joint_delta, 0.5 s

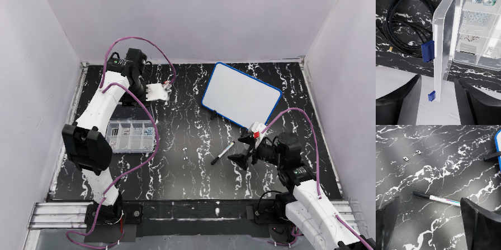R joints 14 37 16 0 -43 -12, 206 -142 137, 51 82 -27, 85 -53 -2, 77. L joints -15 105 105 -76 -3 75, 378 246 194, 26 -2 -96, -97 -2 -26, 44. Camera -182 29 957, 51 0 -86, 0 -100 -1

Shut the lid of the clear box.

R500500500500500500501 L530468475526485545501
